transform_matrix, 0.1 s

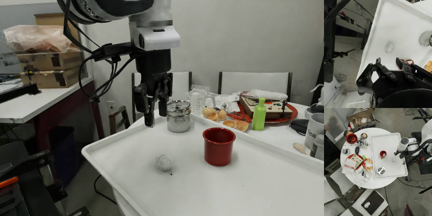R 442 -5 183, -1 0 -100, 94 34 0, 58. Camera 158 -363 403, 59 70 -39, 75 -66 -6
matrix: -0.335 0.942 -0.006 0.442 0.942 0.335 0.005 -0.005 0.006 -0.004 -1.000 0.183; gripper: 0.058

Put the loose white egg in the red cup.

matrix: -0.170 0.986 -0.005 0.458 0.986 0.170 0.006 0.009 0.006 -0.004 -1.000 0.146
